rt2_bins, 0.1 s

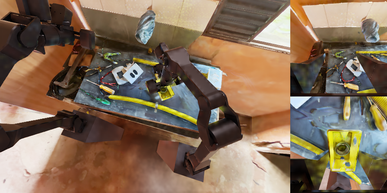R 301 -81 84, 0 0 -100, 61 -79 0, 63. L 350 302 273, 76 1 -66, 0 -100 -1, 86. Camera 37 -59 645, 32 10 -94, 28 -96 0

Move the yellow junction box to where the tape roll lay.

0 128 124 128 128 128 128 189 128 128 128 128 128 128 0
